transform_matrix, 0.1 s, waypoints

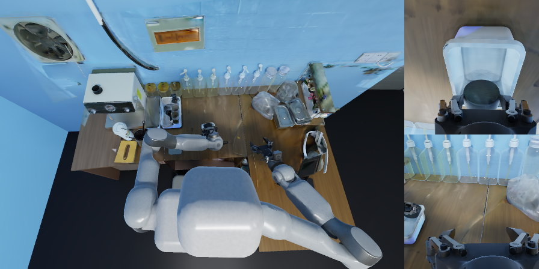R 416 -340 213, 79 21 -58, 25 -97 0, 89. L 560 -45 60, 63 8 -77, -19 98 -5, 64. Camera 44 -6 1276, 35 1 -94, 1 -100 0
right matrix: 0.560 0.254 0.789 0.416 0.144 -0.967 0.209 -0.340 0.816 -0.004 -0.578 0.213; gripper: 0.089
left matrix: -0.750 -0.188 0.634 0.560 -0.176 0.981 0.084 -0.045 -0.637 -0.049 -0.769 0.060; gripper: 0.064

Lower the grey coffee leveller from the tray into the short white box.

left matrix: -0.750 -0.197 0.631 0.560 -0.178 0.980 0.095 -0.045 -0.637 -0.041 -0.770 0.052; gripper: 0.076
